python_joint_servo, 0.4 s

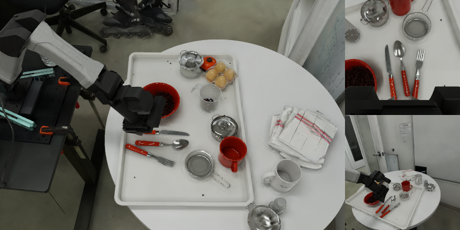R joints -14 122 83 -24 -7 -2, 451 -90 118, 46 1 -89, -15 -98 -9, 35. Camera 599 -579 1030, -5 52 -85, 100 9 0
arm.servo_j([-0.240, 2.135, 1.456, -0.426, -0.124, -0.036])
arm.gripper.move(0.035)

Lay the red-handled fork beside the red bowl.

arm.servo_j([-0.271, 2.144, 1.422, -0.447, -0.018, 0.007])
arm.gripper.move(0.034)
